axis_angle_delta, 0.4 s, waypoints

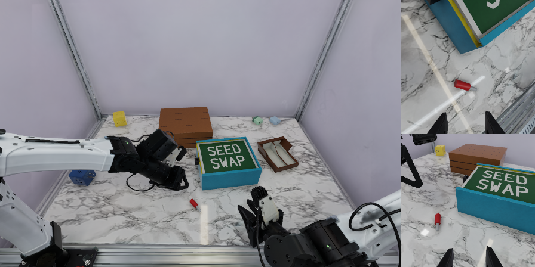R 105 -135 142, 84 47 -28, 49 -87 0, 29. L 196 57 120, 21 -52 -83, -43 -81 41, 39. Camera -180 1 658, 76 -1 -64, 0 -100 1

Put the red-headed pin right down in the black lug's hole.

right rotation: 0.97 0.24 0.08 0.1; gripper: 3.0
left position: -0.2 1.4 -2.3; rotation: 0.31 0.47 0.82 26.8; gripper: 4.0
